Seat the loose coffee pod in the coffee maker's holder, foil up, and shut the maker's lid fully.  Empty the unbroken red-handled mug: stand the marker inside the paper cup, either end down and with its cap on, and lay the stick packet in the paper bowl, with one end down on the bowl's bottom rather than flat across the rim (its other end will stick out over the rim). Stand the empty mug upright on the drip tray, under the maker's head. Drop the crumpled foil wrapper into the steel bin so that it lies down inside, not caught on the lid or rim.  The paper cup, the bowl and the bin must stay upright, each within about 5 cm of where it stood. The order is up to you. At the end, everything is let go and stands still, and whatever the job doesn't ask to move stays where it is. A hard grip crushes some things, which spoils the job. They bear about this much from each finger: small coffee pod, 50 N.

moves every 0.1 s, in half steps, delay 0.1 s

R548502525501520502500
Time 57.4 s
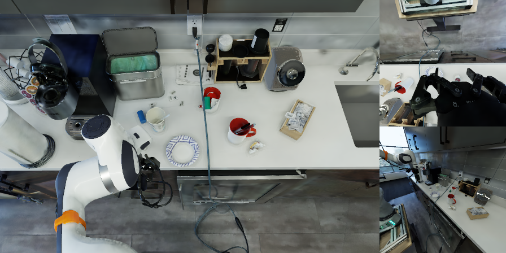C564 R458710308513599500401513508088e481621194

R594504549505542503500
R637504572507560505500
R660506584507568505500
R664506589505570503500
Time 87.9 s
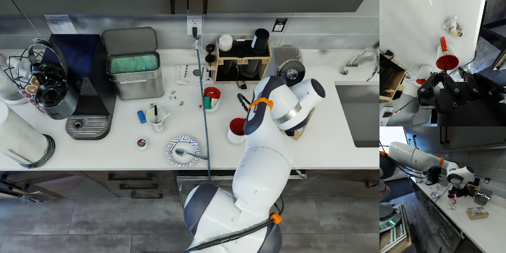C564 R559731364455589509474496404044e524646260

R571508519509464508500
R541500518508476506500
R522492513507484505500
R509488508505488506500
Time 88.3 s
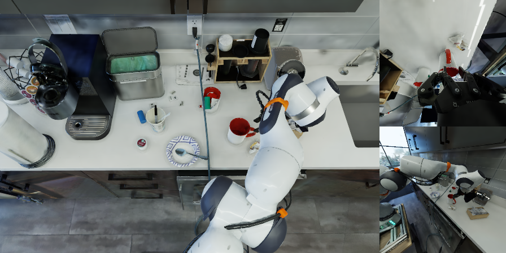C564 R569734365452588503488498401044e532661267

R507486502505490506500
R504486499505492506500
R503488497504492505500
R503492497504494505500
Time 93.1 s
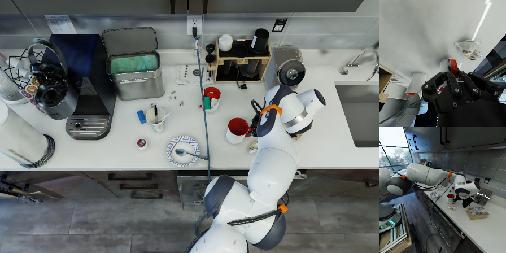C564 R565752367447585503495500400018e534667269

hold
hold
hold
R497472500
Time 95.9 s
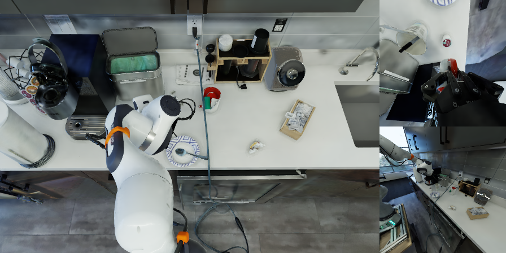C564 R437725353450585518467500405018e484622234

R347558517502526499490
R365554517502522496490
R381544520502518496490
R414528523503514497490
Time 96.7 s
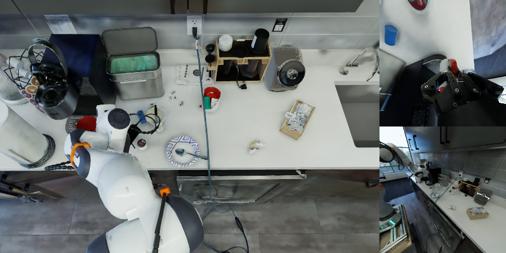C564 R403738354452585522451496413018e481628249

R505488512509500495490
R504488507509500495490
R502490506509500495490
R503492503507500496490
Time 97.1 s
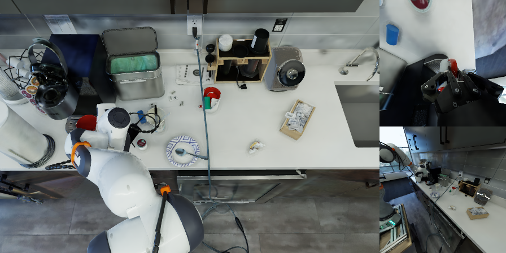C564 R403737356453585524451497413018e481628250

R503494500
R505496496
R506498495
R508498494
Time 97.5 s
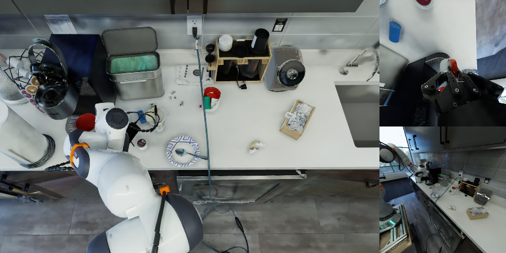C564 R403737357453585526451499413018e480628250

R506500492
R505500493
R506500495
R503500497
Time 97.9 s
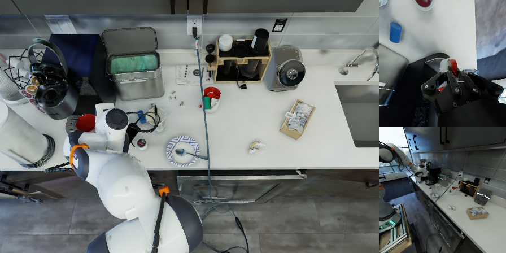C564 R403736356454585526451500413018e480628249

hold
hold
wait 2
R475500516
R449502530
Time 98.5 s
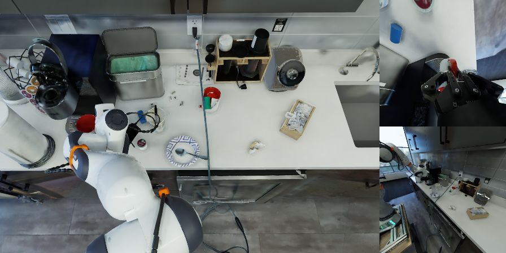C564 R404736356454585526451500413018e480628249

R424504546
R404506557
R397512567
R396518569
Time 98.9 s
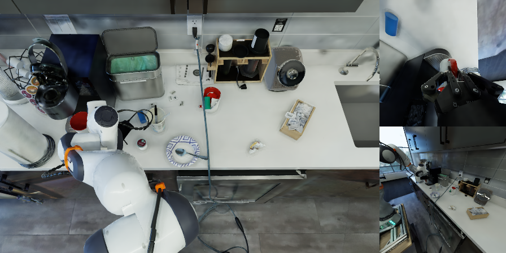C564 R396735359455585527450501413018e478630253

R406522569
R415526564
R433530551
R450534540
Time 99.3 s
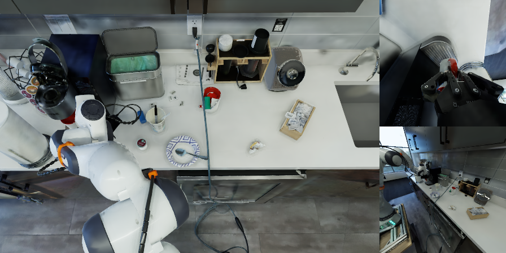C564 R384736366454584528450502413018e473636260

R468534527
R480532520
R487526516
R489522512
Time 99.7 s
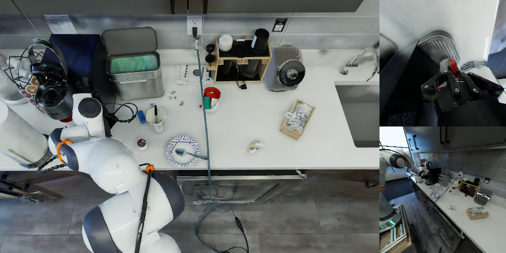C564 R380738369454584528450501413018e471639264

R488518510
R489518509
R489518509496498498526
R489518509496498498526
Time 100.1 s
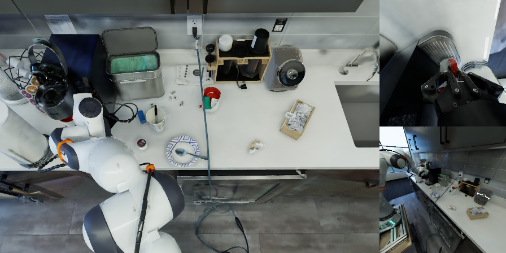C564 R380739370454584527450501413018e471640265

R491516508497498500526
R494518502496498498518
R497520497497498497509
R500516497
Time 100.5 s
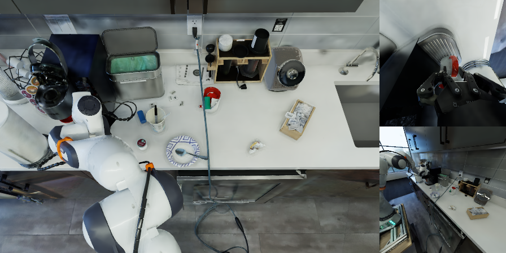C564 R378739371454584527450500413044e470641266

R502510496
R503502497
R505498496
R503496497
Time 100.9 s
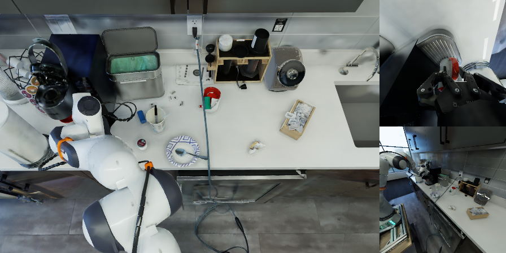C564 R378741371454585526451500413044e470642267

R503498497
R503498497
R503498497
R503498497
R503498497
R503498497
R503498497
R533486480
R563476463
R598468449497504500500
R619464436494506500500
R649470434486518499500
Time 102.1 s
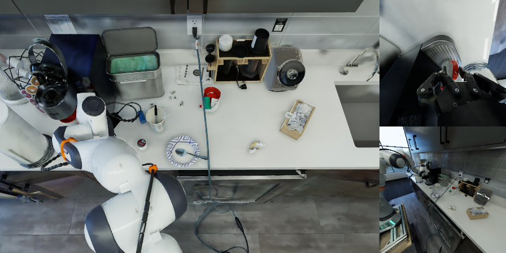C564 R386739369455585526449500414044e473638263

R670476435479528497500
R681482438475534495500
R684484441475538495500
R683488447475538495500
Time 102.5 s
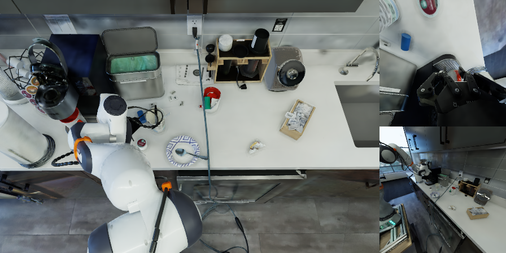C564 R411735363461589523437493423044e480629252

R680492453478536495500
R678496459480534498500
R673500466483532499500
R664504471484542500530
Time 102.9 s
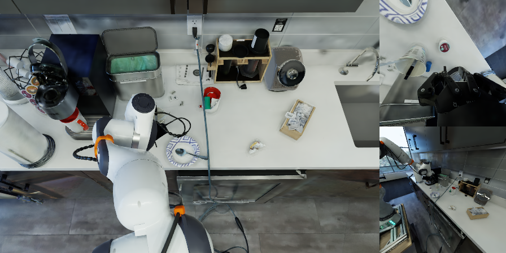C564 R441734358469593518424487437044e484624242

R654506477484552500530
R651508480483560499528
R655508482485564497518
R663510485485564494510
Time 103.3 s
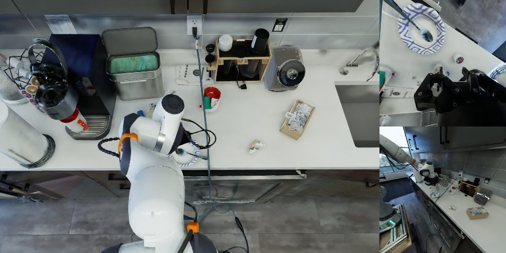C564 R467735356475595517409483461070e487623237

R669512486485562494500
R671514489485560494500
R673516490485560494500
R672516496486558496500
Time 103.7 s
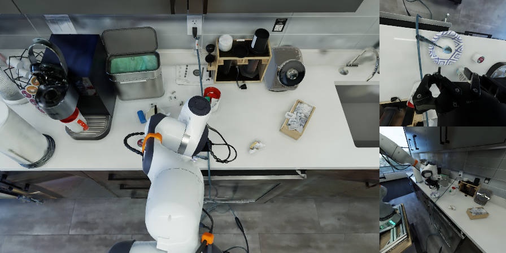C564 R495737353485597516401485495075e491622236

R671516504486556496500
R671520513485554497500
R672524517485554497500
R673528521486554499500
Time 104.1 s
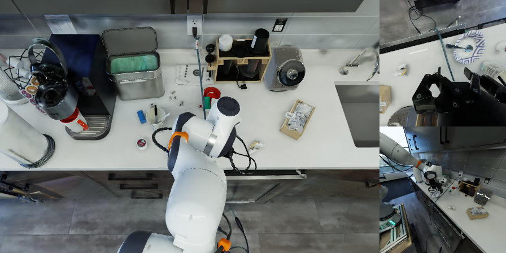C564 R523737350493599512404489527075e496623238

R674530523486554499500
R675530525485554497500
R677530526485552497500
R658528529487546498500
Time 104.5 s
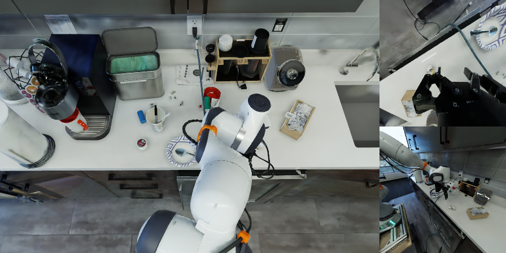C564 R550739349498600506417495555075e503628245

R640530529489540499500
R601528530492530499500
R570524530494520500500
R535520528497510500500
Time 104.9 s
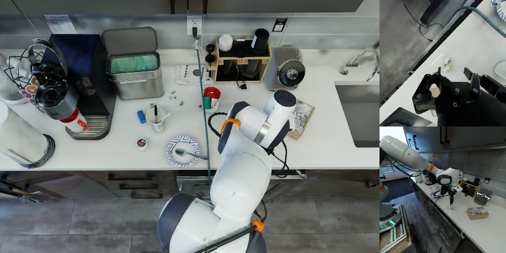C564 R571741349500600501431500572075e510633252

R514516525
R502514521
R500514518
R499514517
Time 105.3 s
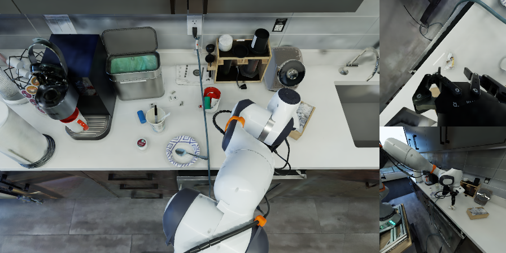C564 R574741350501600500434501575075e512636255

R497514515
R498512513
R498506507
hold
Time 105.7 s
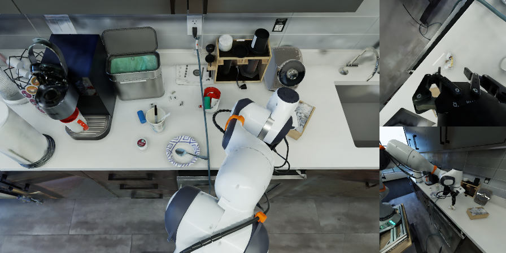C564 R574743352501600500433501574075e513637256

hold
R502496496
R500498497
hold
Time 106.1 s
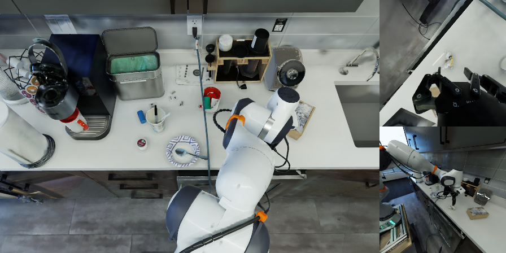C564 R574744353500600500433500574075e513637257

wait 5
R500538497
R502576496
R502600496
R506610500
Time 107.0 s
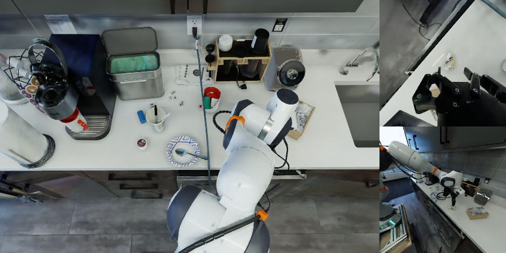C564 R574748352500600499433501574075e514638258

R505594503
R505576506
R505550506
R504534507
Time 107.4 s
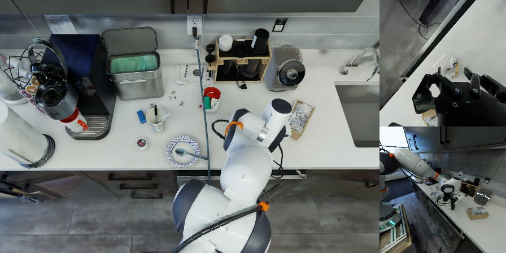C564 R574761351500600498432501574075e516642262

R502520506
R502512506
R502508506
R502508506
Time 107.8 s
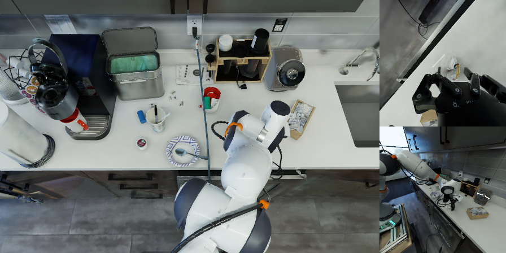C564 R574764351500600498432501574075e517644263

R502508506
R502508506
R500508503
R498506501
hold
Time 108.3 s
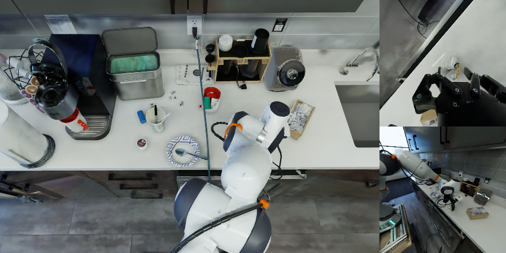C564 R575764352501600499432501574075e517644263

hold
hold
hold
R498498501500500503460
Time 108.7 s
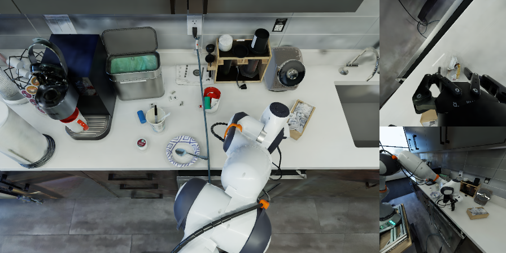C564 R575765352501600500433501574075e517644263

R498498501500500503460
R500498500500500503460
R500498500498500501460
R500498500498500501460
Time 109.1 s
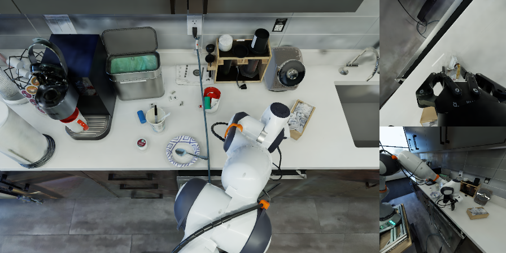C564 R575765352500600500433500574048e517644262

R498498501498500501460
R498500501498500501460
R500500500498500501460
R500500500500500500460
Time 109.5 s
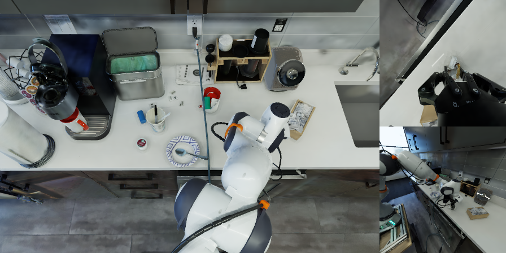C564 R575765352500600500433500574040e517644262

hold
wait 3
R498464501
R497428503
R470406515504488502490
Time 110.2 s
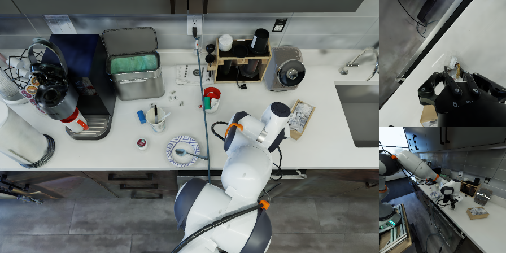C564 R575763352500600500433500574040e517643262

R444396527507478502490
R401404544514460504490
R372418556519448504490
R354430560522440505490
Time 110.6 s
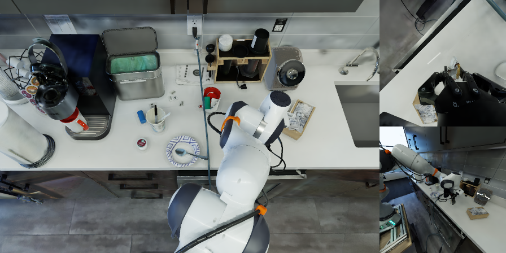C564 R567749359498600505423495564040e514639259

R349438560522438505490
R350440561525436502490
R354440563527436501490
R356442562527436501490
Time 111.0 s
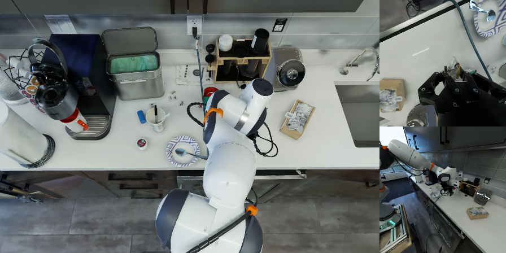C564 R543739372489598515407485534040e509635256

R357442563527438501490
R358440568527438501490
R360438574528438502490
R360438579531440500490
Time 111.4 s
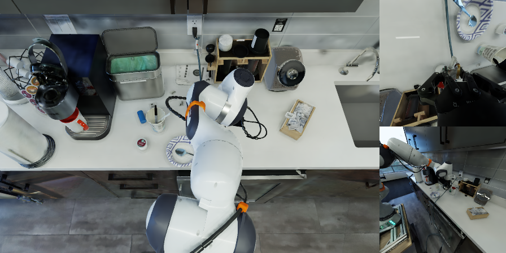C564 R520730382480595523402480499040e505634256

R361438584533444496490
R361442589538446492490
R359444593540448492490
R357446595542450491490
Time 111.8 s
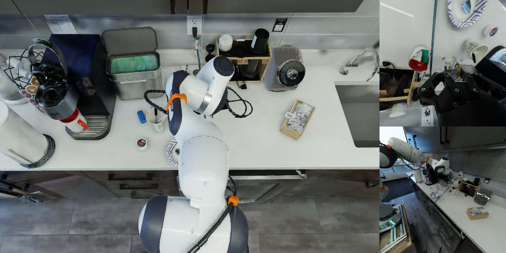C564 R497719393472591531407483466040e502634257

R359446596542450491490
R357446597542450491490
R357446600542450491490
R358446602542452491490
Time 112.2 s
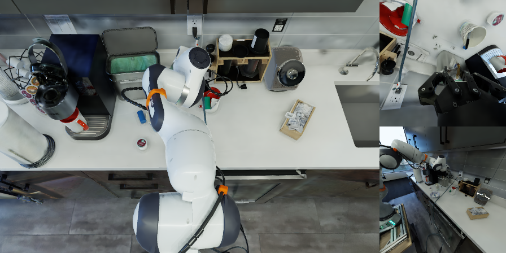C564 R473709405465585540420496440040e498636262

R358446605543452489490
R376454598541456489490
R390460590536462490490
R421474574528472492490
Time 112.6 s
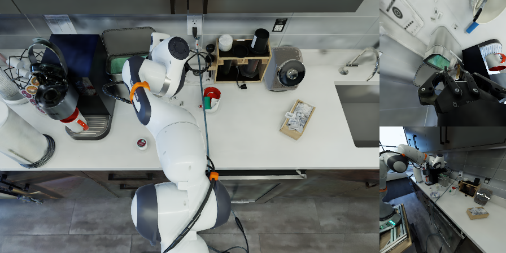C564 R451699417456577546438511422040e495642269

R447484561520482493490
R472496545513490494490
R488502529508494494490
R494506518505498493490
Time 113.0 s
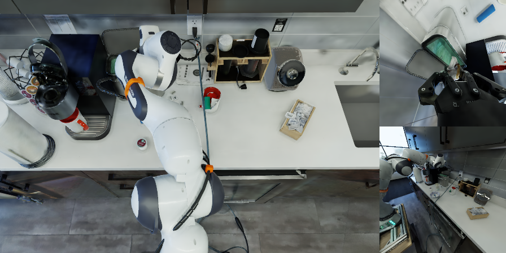C564 R443696424452573549446519418039e494648275

R496506511503498495490
R494506508502500493490
R494508505502500493490
R494508505
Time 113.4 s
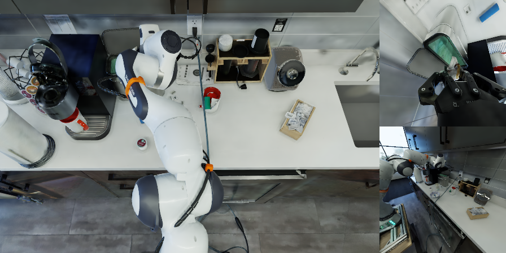C564 R443696425452573549447521418039e493650276

R498506504
R501504504
R505502503
R504500502
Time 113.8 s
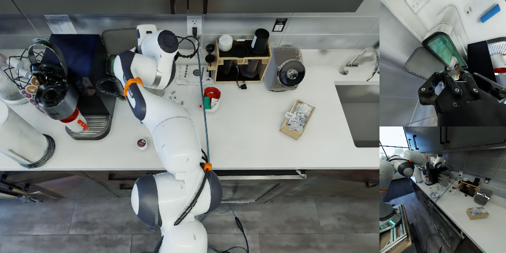C564 R442697425453573549448522417039e493650276

hold
hold
hold
hold
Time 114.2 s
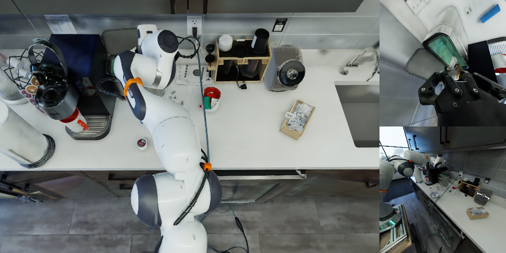C564 R442697426453573549447522418039e493650276

hold
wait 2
R489516512502496499490
R476532528503494497490
R465546543505492496490
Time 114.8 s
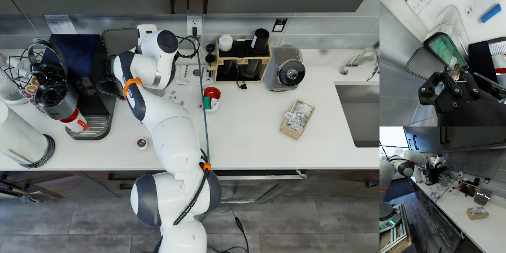C564 R442697426454574550448523418039e492651277

R459554553506490495490
R461552554507490496490
R466544553506490498490
R478530542506492498490
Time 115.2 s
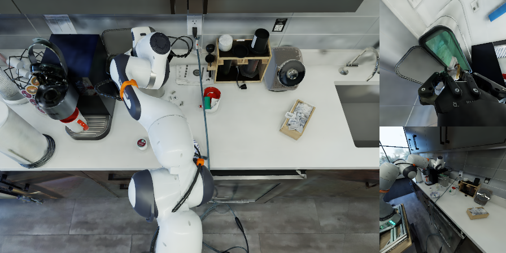C564 R436705431455574550451526417039e488659282

R489520533504492499490
R497510521502492499490
R502504512500494500490
R505502506500494500527
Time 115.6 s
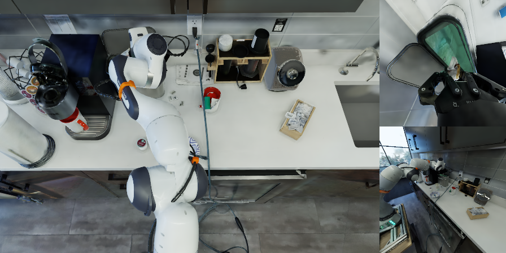C564 R433708435455573551452528417039e485665286

R504504502500494500527
R503506500499494498527
R503506500499494498520
R501504502500496500511
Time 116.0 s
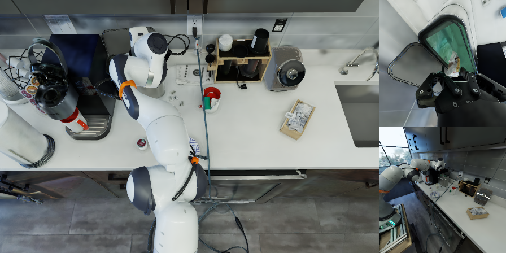C564 R433708436454573550453528416060e485666286

hold
hold
hold
R497498497
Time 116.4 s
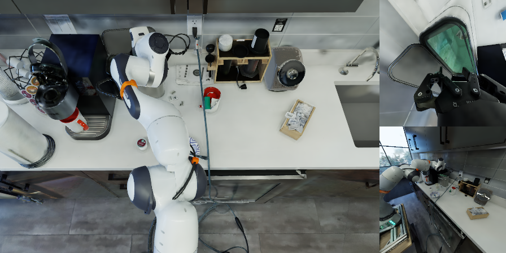C564 R434708436454573550454529416066e485668287

R497498497
hold
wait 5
R514466483
R527434470
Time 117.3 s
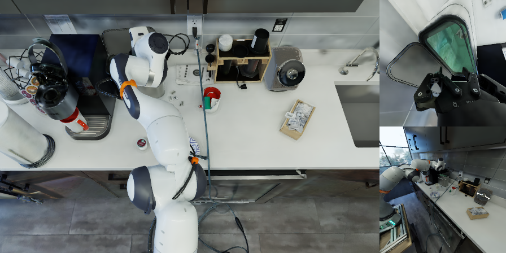C564 R433708436454573550454529416066e485667286

R538430436492508499500
R542440404483516499500
R546476356470528499500
R549506320459540498500
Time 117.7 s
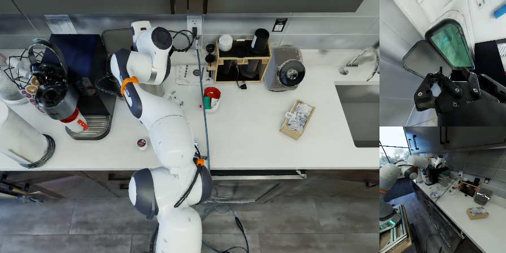C564 R437698431454573550451526417066e489658281

R551540297456546498500
R551574281454550495500
R547618277455550491500
R543646278458550488500
